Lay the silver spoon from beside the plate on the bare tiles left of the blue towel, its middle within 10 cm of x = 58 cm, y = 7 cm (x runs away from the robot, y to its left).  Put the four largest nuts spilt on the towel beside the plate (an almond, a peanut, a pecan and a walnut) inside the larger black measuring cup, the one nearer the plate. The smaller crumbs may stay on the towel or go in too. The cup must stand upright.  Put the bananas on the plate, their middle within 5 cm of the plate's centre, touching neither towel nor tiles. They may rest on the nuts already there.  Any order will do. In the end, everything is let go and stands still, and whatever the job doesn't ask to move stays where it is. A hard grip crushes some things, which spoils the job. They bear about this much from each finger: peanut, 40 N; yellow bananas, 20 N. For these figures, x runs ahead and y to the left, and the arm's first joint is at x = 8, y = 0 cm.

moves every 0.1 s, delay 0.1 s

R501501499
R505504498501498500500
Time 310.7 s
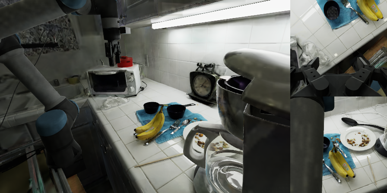C523 R460529431497600499487498401085

R510508496501496500500
R516514493502493500500
R520519489502491500500
R524524486503489500500
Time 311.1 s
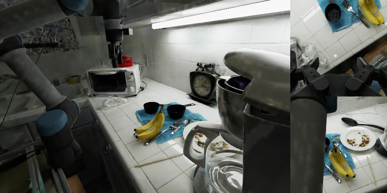C523 R465532429498600501495501400085

R527528483503487500500
R529531479504486499500
R530534475504485498500
R530536472504484498500
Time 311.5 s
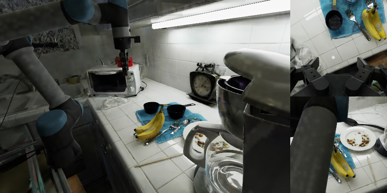C523 R475540424499600504509504401085

R530537470503483498500
R528538467503482497500
R525539465503482496500
R522540463503482496500
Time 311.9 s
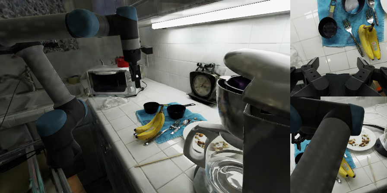C523 R486552413502600508531507405085

R520539463503482496500
R517538462502482495500
R513537463502483495500
R510535464501484495500
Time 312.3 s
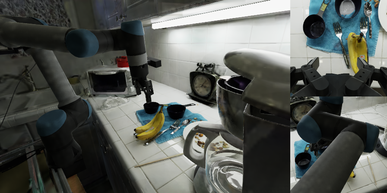C523 R494565399507599512552507415085

R507533467501485495500
R505530470501486495500
R502527474500488496500
R501523478500490497500
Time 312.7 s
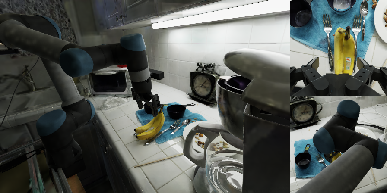C523 R497575388512598514567503426085

R499520482500492497500
R499516487500494498500
R498511492500496499500
R498506497
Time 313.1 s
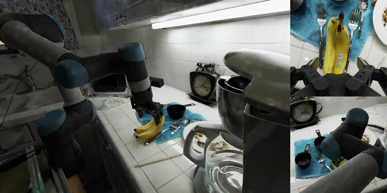C523 R498581381514598515574499433085

R497504500
R498504501
R498504501
R498504501
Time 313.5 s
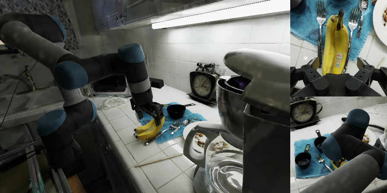C523 R498582381514598515575499433085

R498502501
hold
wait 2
R500504503500505500500
R500507505500509500500
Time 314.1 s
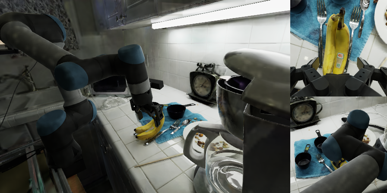C523 R497582381514598515574500433085

R500509507500512500500
R500509507500512500500
R501511505500507500500
R502514504500503500500
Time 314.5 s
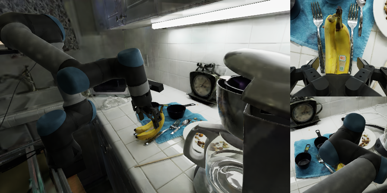C523 R497585383516598514565500424085

R503516502
R503516503
R503515503
R502514503
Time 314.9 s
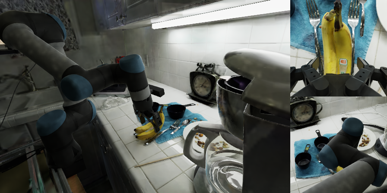C523 R498591384516598513564500423085

R501511502
R501507501
R501503501
hold
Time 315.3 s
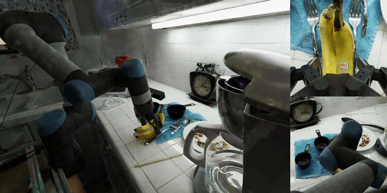C523 R499594384516598513564500423085

R500500501500500500478
R500500500500500500478
R500500500500500500479
R500499500500500500494
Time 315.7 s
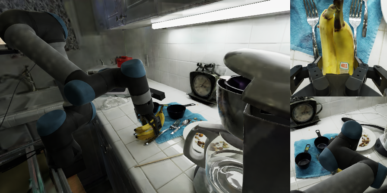C523 R499594384516598514564500423066

R500498500
R500497500
R500491500
R501485500
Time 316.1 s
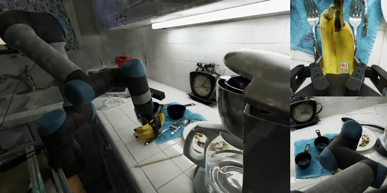C523 R499594384516598514564501423063

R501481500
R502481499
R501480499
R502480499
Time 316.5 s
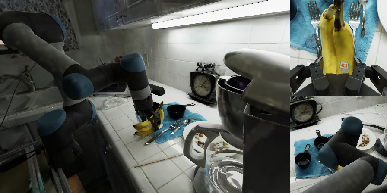C523 R498589385515598514564501423063

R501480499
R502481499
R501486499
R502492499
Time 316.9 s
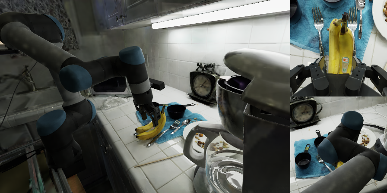C523 R498583385515598514564501423063

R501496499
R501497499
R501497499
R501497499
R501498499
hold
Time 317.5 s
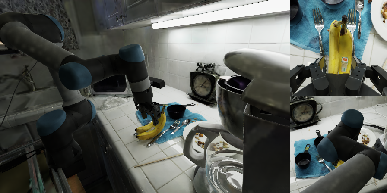C523 R499582385516598514564500423063

hold
hold
R499503495500503500522
R498507491500506500522
R498507492500505500521
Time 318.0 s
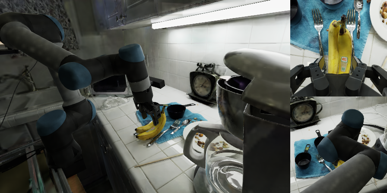C523 R499582384516598513562500422070

R499510497500502500509
R501513501
R501516502
R501516503
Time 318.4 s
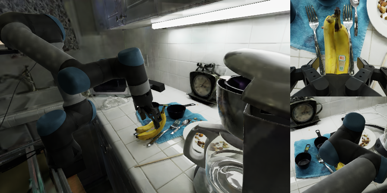C523 R499586382517598512560500420085

R501518503
R501520503
R501518503
R500516504
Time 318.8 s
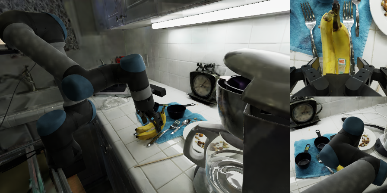C523 R500590383517598512560500420085

R500515504
R499513503
R499510503
R499506502
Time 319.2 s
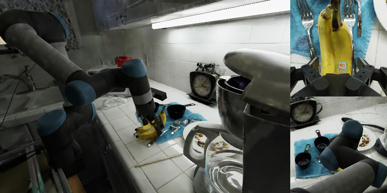C523 R501594383517598513560500420085

R499505502
R498503502500500501478
R498503502500500501478
R498502502500500501479
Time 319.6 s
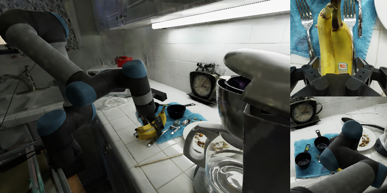C523 R501595383517598512560500420068

R499502501500500500494
hold
R499501501
R499499501
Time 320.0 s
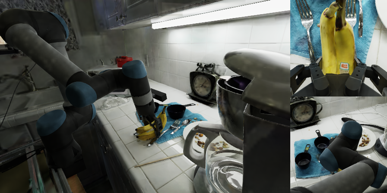C523 R501595383517598512560500420063

R499498501
R499492501
R500487500
R501482500
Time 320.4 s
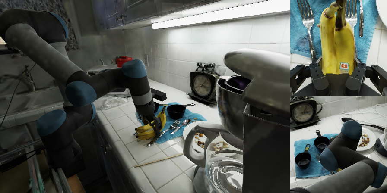C523 R500593384516598513560500420063

R501481499
R501481499
R501480499
R502480499
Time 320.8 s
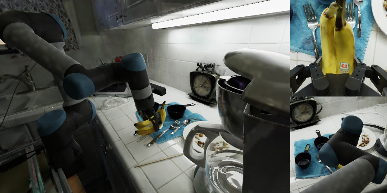C523 R500588384516598513560501420063

R502480499
R502486499
R502492499
R502496499
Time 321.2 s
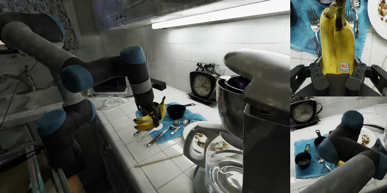C523 R500584384516598513560501420063

R502497499
R502497499
R502497499
R501497500
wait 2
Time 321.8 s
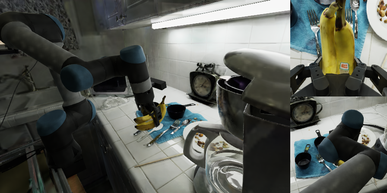C523 R500583384517598512560500420063

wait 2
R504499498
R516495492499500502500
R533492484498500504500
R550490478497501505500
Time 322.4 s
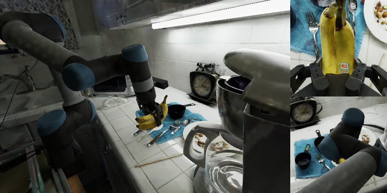C523 R505581381515598511560500420063

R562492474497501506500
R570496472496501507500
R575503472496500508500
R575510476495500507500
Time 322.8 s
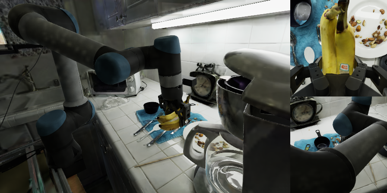C523 R530578372508599506559500419065

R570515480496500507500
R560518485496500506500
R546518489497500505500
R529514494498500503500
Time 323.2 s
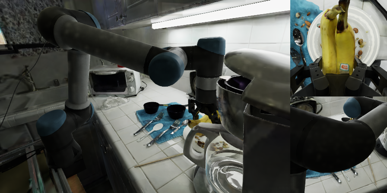C523 R553583366501600501559500419062

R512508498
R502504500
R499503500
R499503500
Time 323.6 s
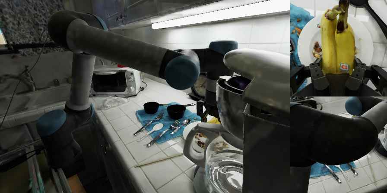C523 R556584366500600500559500419062

R499503500
R499502500
R499502500
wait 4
R501507500
R502512500
R503517499
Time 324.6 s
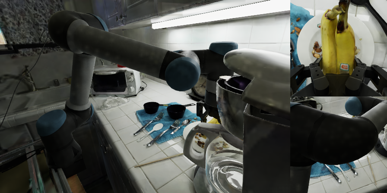C523 R556586366500600500559500419062

R502514499
R501514499
R500513500
R500511500
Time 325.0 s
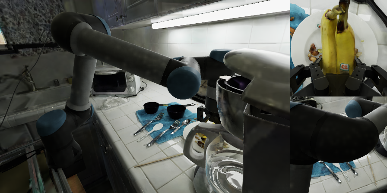C523 R557592365500600500559500419062

R501507500
R500503500500500500515
R500503500500500500515
R500501500500500500514
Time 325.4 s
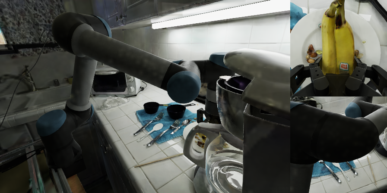C523 R557593365500600500559500419076

R500499499
R500493500
R500487500
R501481499
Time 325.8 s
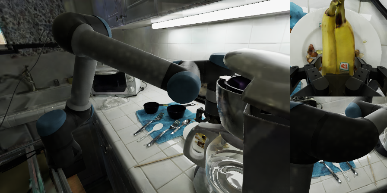C523 R557593366499600500559501419077

R501480499
R501479499
R501479499
R501478499499500499460
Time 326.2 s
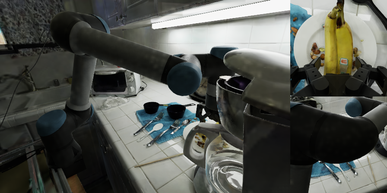C523 R556587366499600501559501419077

R502478499499500499460
R501483499499500499460
R502489499500500499476
R501494500500500499491
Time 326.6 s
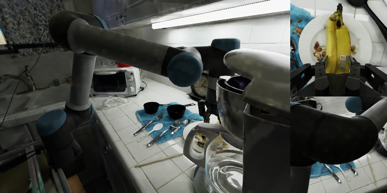C523 R557583365499600500559501419041

R501495500
R501496499
R501496499
R500497500
R500497500
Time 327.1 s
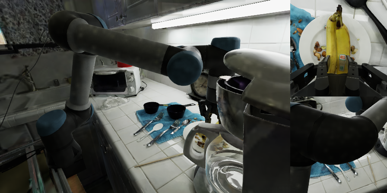C523 R557582365499600500559500419036

hold
hold
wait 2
R500500502500498500500
R498499508500492500500
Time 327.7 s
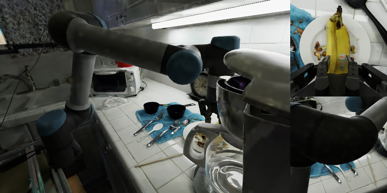C523 R557581366500600500560500420036

R495498517500484500500
R492496527500475500500
R490496533500469500500
R489496537500465500500
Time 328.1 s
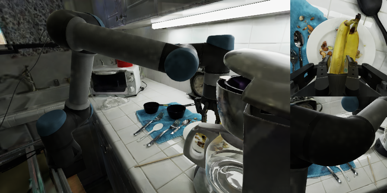C523 R555580373500600500578500438036

R487497539500464500500
R486497539500464500500
R486497536500467500500
R487497531500471500500
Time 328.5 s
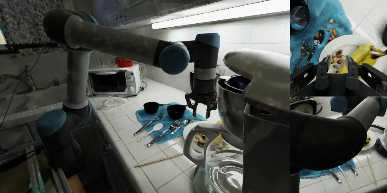C523 R550578386500600500597500477036

R489498525500477500500
R492500516500485500500
R496501508500493500500
R499502503
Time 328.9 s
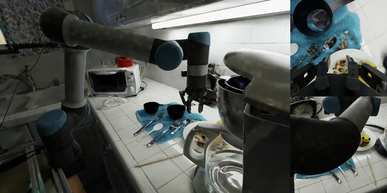C523 R547577392500600500600500499036

R499501502
R499501502
R499501502
R500502502
hold
